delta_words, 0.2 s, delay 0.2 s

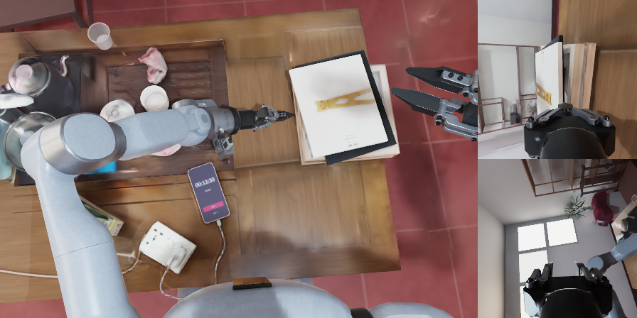R 196 444 188, -94 0 33, -5 99 -14, 43. L 142 1044 352, 88 41 22, -40 91 -10, 0. Camera 1139, 0 98 22, 100 0 0

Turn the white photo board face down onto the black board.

R right 0 open 1 L right 23 away 4 tipaway 0
